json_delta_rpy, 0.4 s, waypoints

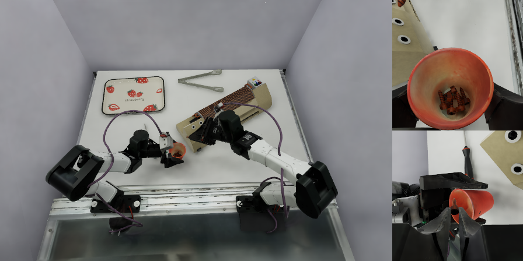R 233 -14 182, 45 76 -47, 8 -56 -83, 11. L 199 38 87, 14 -96 -22, -99 -15 1, 65. Camera -189 -6 958, 50 -3 -86, -1 -100 3

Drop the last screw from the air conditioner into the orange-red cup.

{"right": {"position": {"x": -36.4, "y": 42.1, "z": -19.1}, "rotation": {"roll": 2.5, "pitch": 2.2, "yaw": 8.3}, "grip": 0.00}, "left": {"rotation": {"roll": 0.0, "pitch": -0.1, "yaw": 0.0}, "grip": 0.46}}
